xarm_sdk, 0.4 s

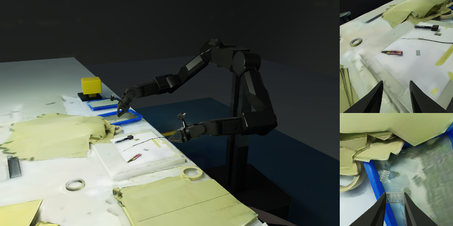R 622 -318 75, 48 -6 -88, -11 -99 0, 26. L 485 314 149, 77 -48 -42, -60 -78 -20, 40. Camera 1006 1677 819, -33 -88 -34, -94 35 0
right.set_servo_cartesian([622.2, -317.8, 75.2, 179.7, -28.8, -6.1])
right.set_gripper_position(225)
left.set_servo_cartesian([484.7, 314.1, 149.4, -154.3, -62.4, -60.7])
left.set_gripper_position(341)

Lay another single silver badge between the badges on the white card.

right.set_servo_cartesian([618.7, -253.4, 89.5, 180.5, -30.8, 0.2])
right.set_gripper_position(171)
left.set_servo_cartesian([484.7, 314.1, 149.4, -154.3, -62.3, -60.7])
left.set_gripper_position(349)
